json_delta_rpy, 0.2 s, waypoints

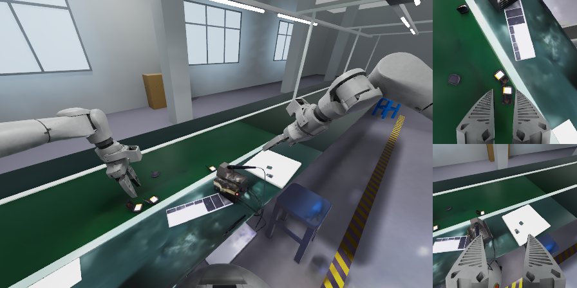R 459 -232 290, 57 18 -80, 30 -95 0, 119. L 396 390 108, 4 -18 -98, -98 -19 0, 57. Base. Camera -117 30 634, 87 0 -50, 0 -100 0

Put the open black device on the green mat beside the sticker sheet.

{"right": {"position": {"x": -0.7, "y": -0.7, "z": 0.5}, "rotation": {"roll": 0.1, "pitch": 0.8, "yaw": 0.3}}, "left": {"position": {"x": -4.0, "y": 6.0, "z": -12.0}, "rotation": {"roll": 1.0, "pitch": 0.5, "yaw": -2.7}, "grip": 0.48}, "base": {"forward": -0.2, "left": -0.1, "turn_left": 0.0}}
